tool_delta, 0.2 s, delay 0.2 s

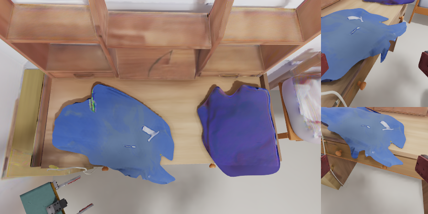R 35 651 -230, -29 44 85, 95 1 33, 86. L -226 648 -119, 75 50 43, 50 0 -87, 86. Base. Camera 788, 3 97 24, 100 -3 0

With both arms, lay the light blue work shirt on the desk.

R500500500 L500500500500500500500 B520498504
